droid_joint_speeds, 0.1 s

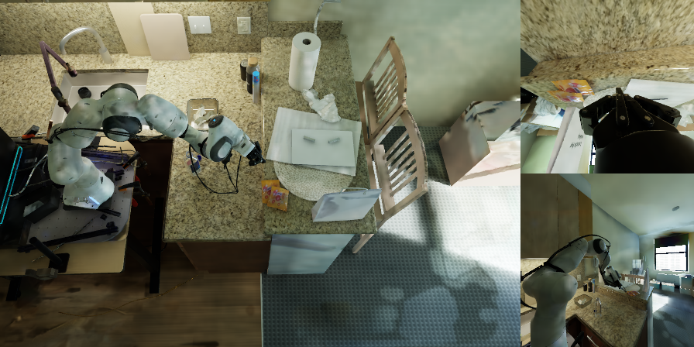R joints 11 40 -9 -104 -42 176 59, 756 82 174, 54 -9 -84, 16 99 0, 0. Camera 691 -721 1641, 3 45 -89, 100 -5 1

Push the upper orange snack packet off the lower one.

[-0.10, 0.09, -0.02, 0.12, 0.01, 0.10, -0.05, 1.00]
